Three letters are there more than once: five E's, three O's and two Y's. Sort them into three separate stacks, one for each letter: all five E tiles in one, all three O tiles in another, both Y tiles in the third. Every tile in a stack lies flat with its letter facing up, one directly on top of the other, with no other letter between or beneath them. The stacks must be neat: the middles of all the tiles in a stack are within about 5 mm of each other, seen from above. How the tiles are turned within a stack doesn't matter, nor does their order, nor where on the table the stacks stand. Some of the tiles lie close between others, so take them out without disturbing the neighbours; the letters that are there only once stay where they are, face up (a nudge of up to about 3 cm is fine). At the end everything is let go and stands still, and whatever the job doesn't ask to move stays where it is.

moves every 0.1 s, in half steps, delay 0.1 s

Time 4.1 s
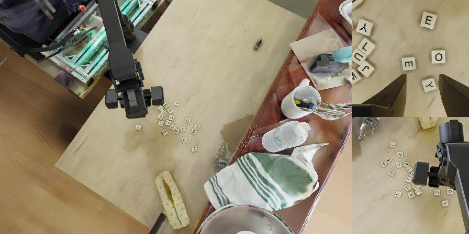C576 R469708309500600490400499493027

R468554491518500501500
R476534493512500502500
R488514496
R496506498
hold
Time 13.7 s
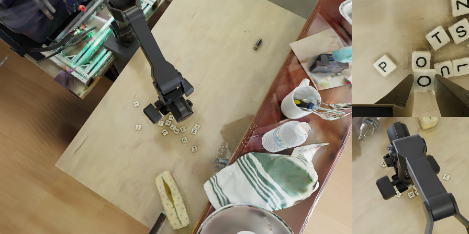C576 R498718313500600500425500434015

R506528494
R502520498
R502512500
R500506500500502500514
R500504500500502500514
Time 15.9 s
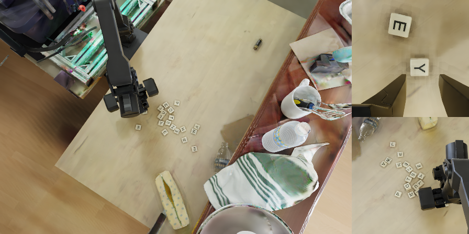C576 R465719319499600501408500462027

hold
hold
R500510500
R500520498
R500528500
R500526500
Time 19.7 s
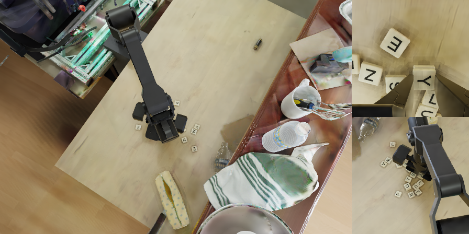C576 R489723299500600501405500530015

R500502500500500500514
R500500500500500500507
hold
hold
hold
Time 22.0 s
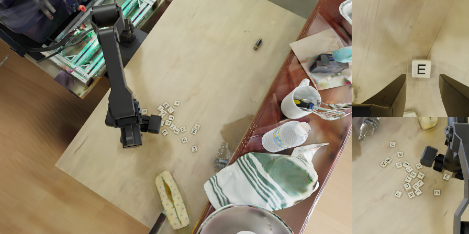C576 R467720295500600501401500517028

R500528500500502500500
R500520500
R500512500
R500506498500500500485
R500504500500500500485
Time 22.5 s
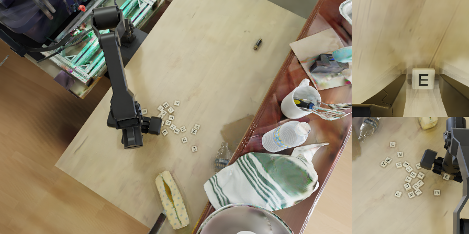C576 R467725295500600501402500518022

R500500500500500500495
hold
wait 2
R500492498
R500486500
R510476500500502498500
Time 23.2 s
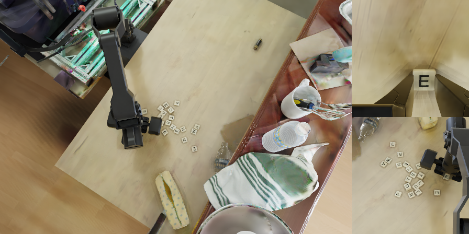C576 R467724295500600501402500518015

R520468499500506498500
R554466498500510498500
R582468498500514498500
R608478497502518498500
R616486497502520498500
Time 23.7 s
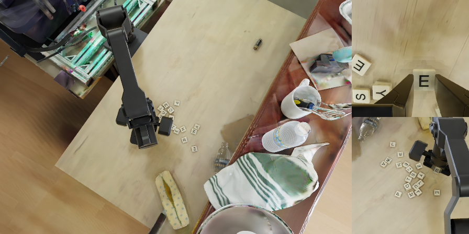C576 R480717294500600500403500525015

R610496497502518498500
R602502497500516498500
R574506496500512500500
R552510498500508500500
R522506499
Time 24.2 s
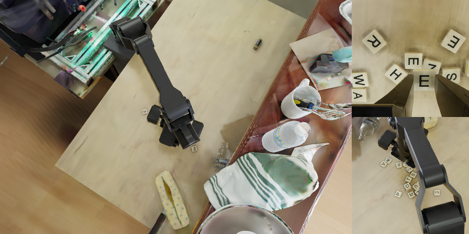C576 R503717293501600500408501538015

R506502500
hold
hold
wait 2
R498512496
R496522490
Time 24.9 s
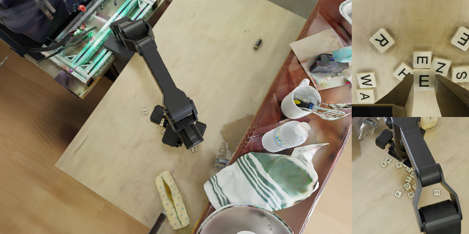C576 R505718292501600500408501540015

R498528490
R498528492
R500518496
R500512498
R500506500500500500514
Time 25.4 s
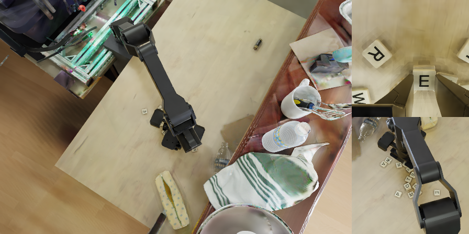C576 R504724291500600500408500540015

R500502500500500500514
R500500500500500500507
hold
hold
hold
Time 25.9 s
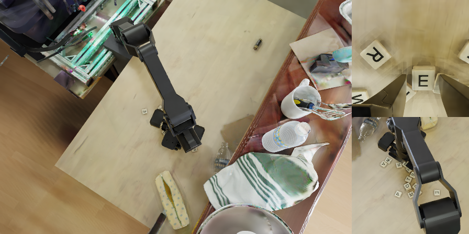C576 R504724291500600500408500540027

R500492500
R500486500
R508476492494490500500
R514470486486478502500
R533470467476462505500
R551474450470452505500
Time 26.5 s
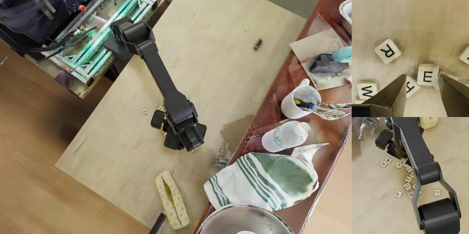C576 R506720289500600495405501530027

R560484442466446505500
R558492442466446505500
R547500457474458505500
R533502469482472503500
R516502484492488500500
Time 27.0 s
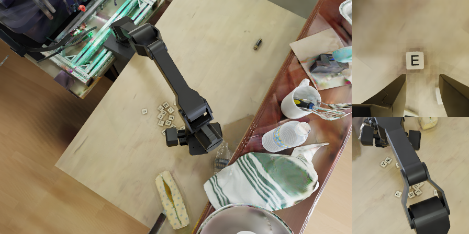C576 R519718277504596472401501488027

R506500494
hold
hold
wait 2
R500512496
R504522492
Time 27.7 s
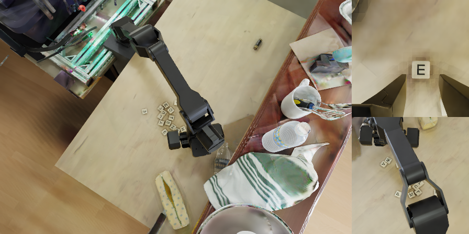C576 R521718275505595470401500484027

R502528490
R502526492500502500500
R500518496
R500512500
R500506500500500500485
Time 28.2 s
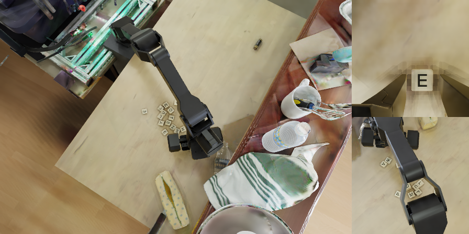C576 R521724274505595470401500485027

R500504500500500500485
R502500500498500500495
hold
hold
hold
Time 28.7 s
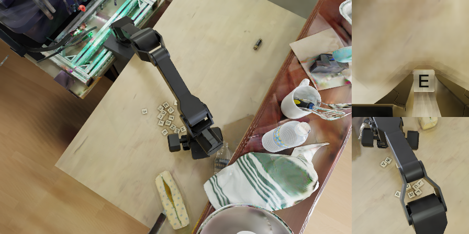C576 R521725274505595469401500485015

hold
R500492500
R500486500
R494474506502510500500
R490464514502520498500
R471462543500536498500
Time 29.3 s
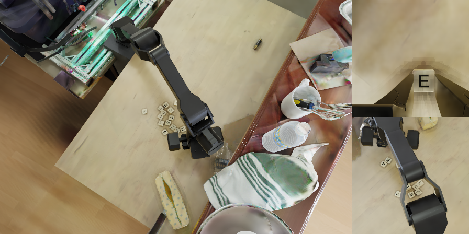C576 R520721274503595470401500489015

R456466565500548498500
R446484578502554498500
R444496578502554498500
R456506561502540500500
R469508543500528500500
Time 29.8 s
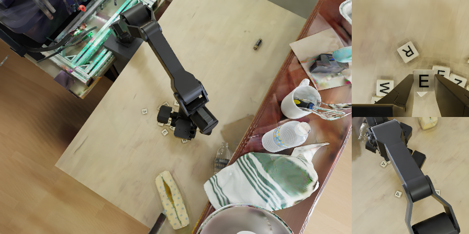C576 R509716290491595471405500530015

R487504520500514500500
R494500506
hold
hold
hold
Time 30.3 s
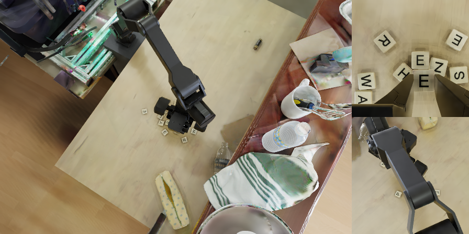C576 R506716294488595472408500539015

R496512490
R493522480
R491528478
R493526482
R498518490
R500512498
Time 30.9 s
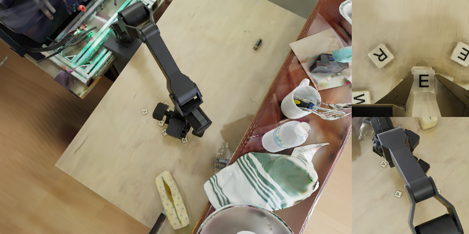C576 R504721291488595472408500539015

R500504502500498500514
R502502500500498500514
R502500500500500500507
hold
hold
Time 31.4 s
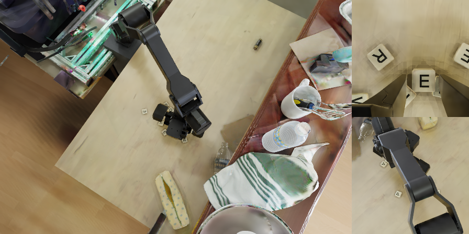C576 R504722290488595472408500539027

hold
R500494500
R500488500
R482478511506488500500
R463474523512478500500
R425482544520460499500
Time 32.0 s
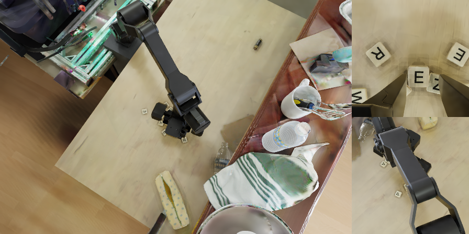C576 R502719292489596474406499535027

R400492561526450499500
R388502569530444499500
R390506569530444499500
R416512555524456499500
R441514538516468500500
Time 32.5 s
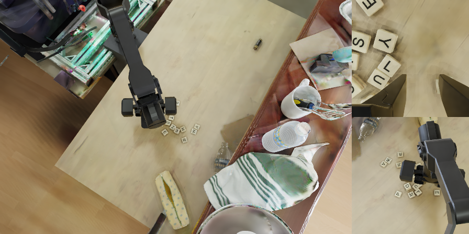C576 R478718307499600496400499492027

R473508519508486500500
R490502506
hold
hold
hold
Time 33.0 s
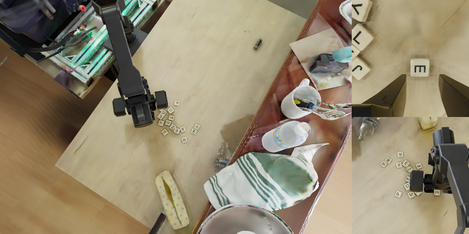C576 R473719311500600501402500483027

hold
R500510498
R502522498
R502528500
R500528500
R498520502
R500512502
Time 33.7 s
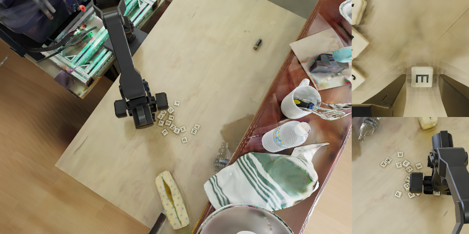C576 R473724311500600501402500483027

R500506500500500500485
R500504500500500500485
R500502500500500500495
hold
hold
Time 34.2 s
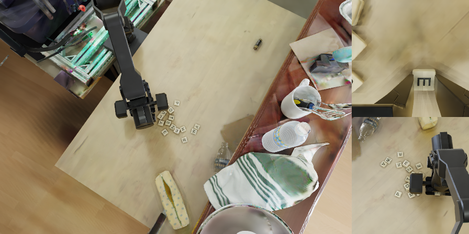C576 R473725311500600501402500483015

hold
R500494502500500500507
R500488502
R506474496500486502500
R514462492500474502500
R539456475498452500500
R561456462498438502500
R582464447496424502500
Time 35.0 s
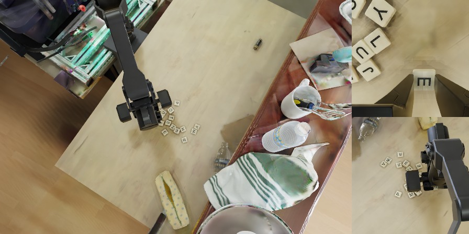C576 R478718307500600501408500461015

R592474443498418502500
R590488443498422502500
R585496449498428502500
R561504462498448502500
R543504473498462500500
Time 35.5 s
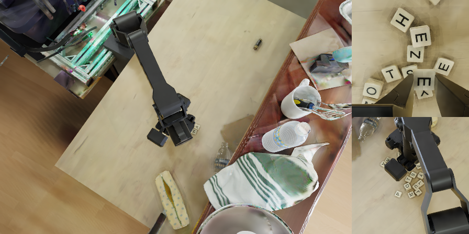C576 R500715295499600500450500413015

R518502487500482500500
R508500496
hold
hold
hold
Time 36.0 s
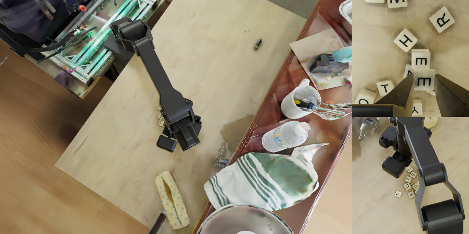C576 R503716292499600501461500408015

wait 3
R504510498
R508522496
R510526498
R508528498
R506520498
R502512500
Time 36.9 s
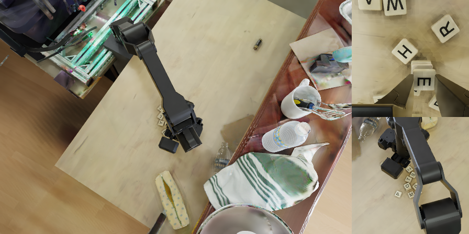C576 R505721292499600500461500408015

R500504500500500500514
R500502500500500500514
R502500500500500500508
hold
hold
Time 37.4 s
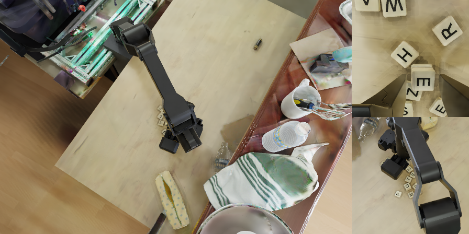C576 R505722292499600501461500408028

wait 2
R500492500
R500486500
R490482498500516500500
R478480497500532500500
R458488497500552498500
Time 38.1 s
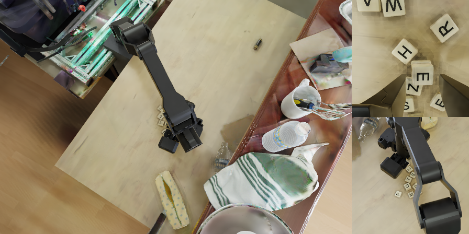C576 R504719292499600501456500410028

R446496496500564498500
R452504495502556498500
R464506497500542498500
R482504499500520500500
R494502500500506500500
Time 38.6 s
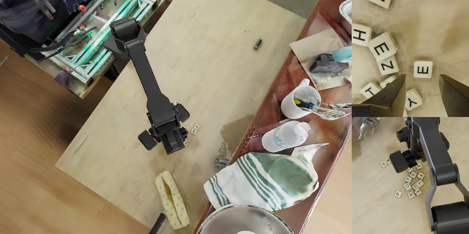C576 R493719290500600500422500437028

hold
hold
hold
hold
R500512500
R500522500
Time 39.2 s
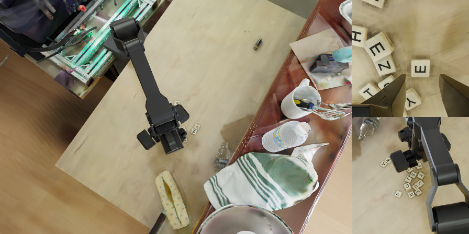C576 R493719290500600500421500438028

R500528500
R500528500
R500520500
R500514500
R500506500500498500484
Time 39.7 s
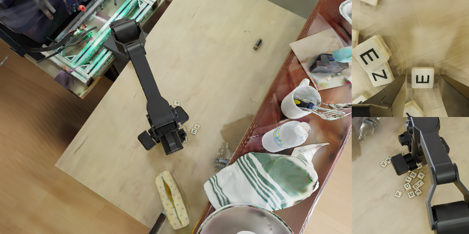C576 R493725290500600500421500438028

R500502500500498500484
R500502500500500500495
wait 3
R500494500
R500486500
R504470500500484502500
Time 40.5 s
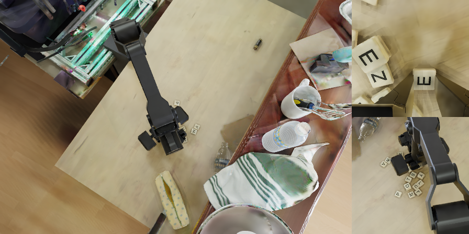C576 R493725290500600501422500438015

R506460500500468502500
R524452503498448502500
R542448509498438502500
R548468511498444500500
R540488511500456500500
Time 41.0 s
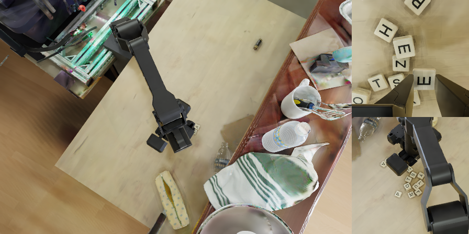C576 R499715292499600500449500414015

R520500503500478500500
R508498500498494500500
hold
hold
hold
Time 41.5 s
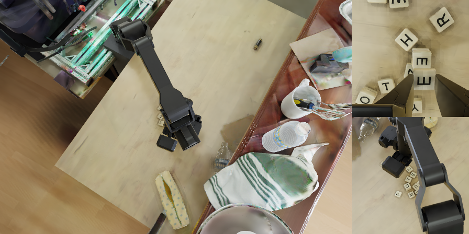C576 R503715293499600500462500407015

hold
R504510498
R508520496
R508526496
R508528498502502500500
R504520498
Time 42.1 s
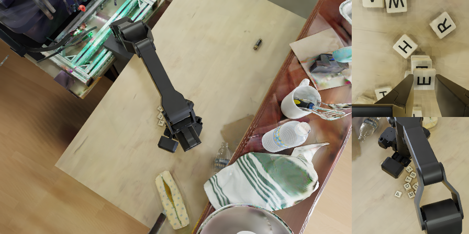C576 R504718292500600500462500408015

R502512498
R500504500498500500514
R500502500500500500514
R500502500500500500507
hold
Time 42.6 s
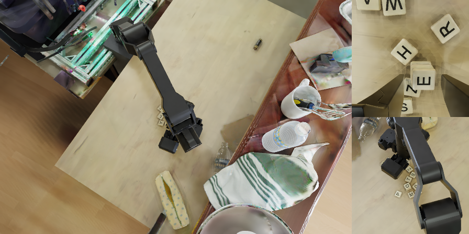C576 R504721292499600500461500408029

hold
hold
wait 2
R500492500
R500486500
R500472500498498498500
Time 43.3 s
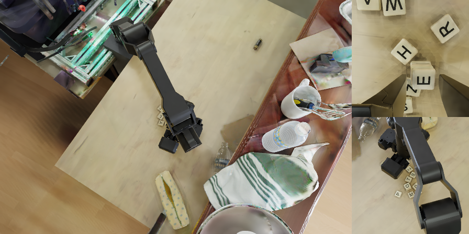C576 R504720292499600500461500408027

R500462502498496496500
R496438506496494490500
R492420512496492486500
R489412518494492484500
R489414522494490484500
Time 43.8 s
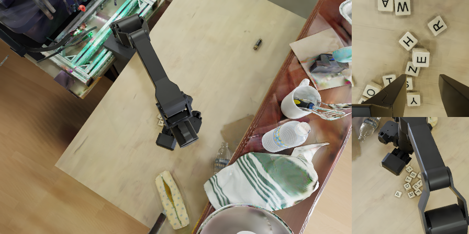C576 R504706293507600497465500406027

R491436518496492488500
R492454512498494492500
R496478504
R500492502
hold
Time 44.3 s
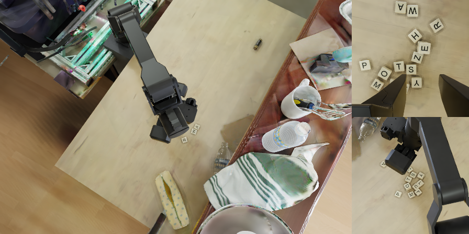C576 R502693296515599495469500405027

hold
hold
hold
hold
hold
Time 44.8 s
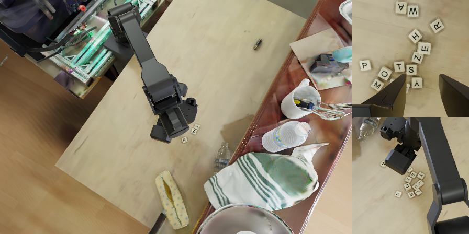C576 R502693296515599495469500405027

hold
hold
hold
hold
hold
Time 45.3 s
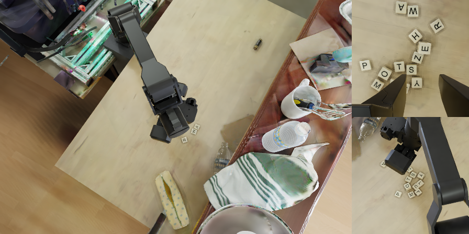C576 R502693296515599495469500405027

hold
hold
hold
hold
hold
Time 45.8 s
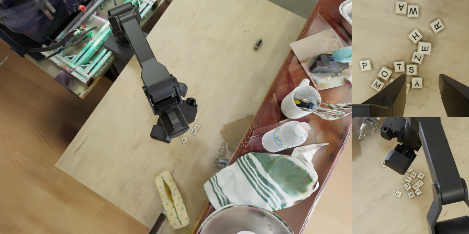C576 R502693296515599495469500405027

done
